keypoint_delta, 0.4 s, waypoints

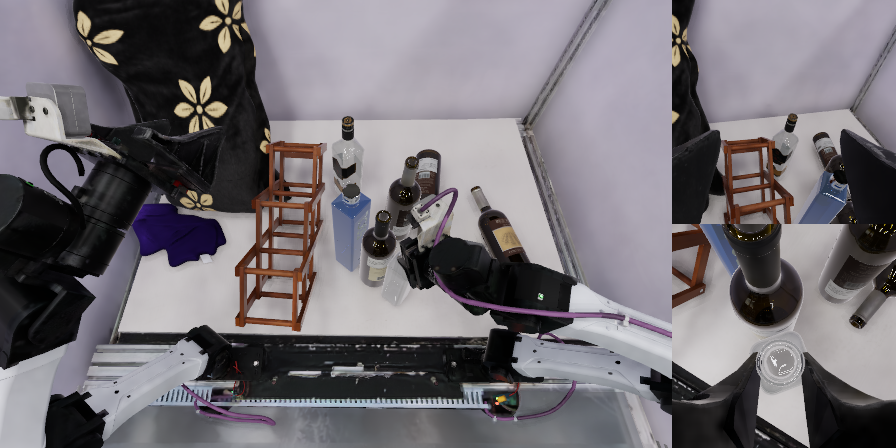R 118 614 279, -44 51 74, 86 0 50, 30. L -196 316 318, 34 -17 92, 90 -21 -38, 84. Camera 853, -3 87 49, 100 3 0

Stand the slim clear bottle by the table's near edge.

R505481496528499517477498486 L500500500
